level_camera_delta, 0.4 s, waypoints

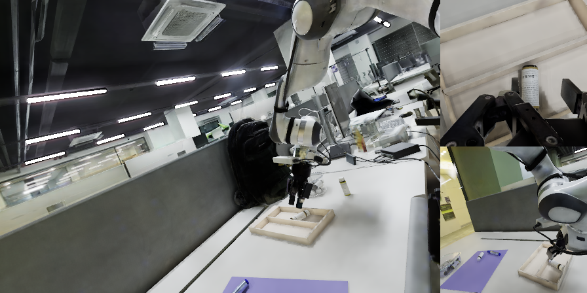R 167 360 837, -57 82 -12, -22 -1 97, 48. Camera 425, -2 5 100, 92 39 0

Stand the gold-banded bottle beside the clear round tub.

R496543495498498501499
